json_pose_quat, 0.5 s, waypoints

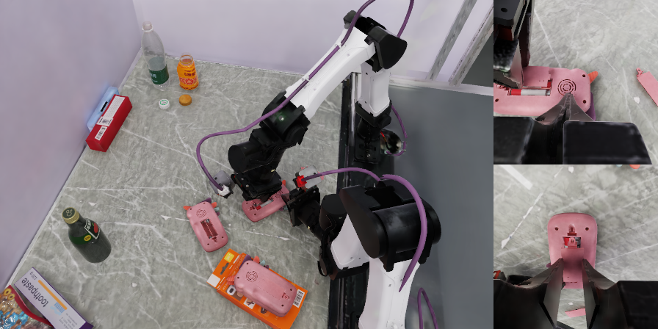R 268 -17 60, 23 22 -95, 68 -73 0, 23. L 207 -40 39, 67 -72 -21, -73 -68 2, 0. Camera 216 461 850, 10 -58 -81, -98 -19 1
{"right": {"position": [0.268, -0.017, 0.060], "rotation": [0.059, -0.918, -0.362, -0.149], "gripper": 0.023}, "left": {"position": [0.207, -0.040, 0.039], "rotation": [0.255, 0.716, -0.305, 0.573], "gripper": 0.000}}

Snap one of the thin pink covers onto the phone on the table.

{"right": {"position": [0.268, -0.017, 0.055], "rotation": [0.060, -0.921, -0.356, -0.147], "gripper": 0.019}, "left": {"position": [0.206, -0.039, 0.036], "rotation": [0.249, 0.722, -0.311, 0.566]}}
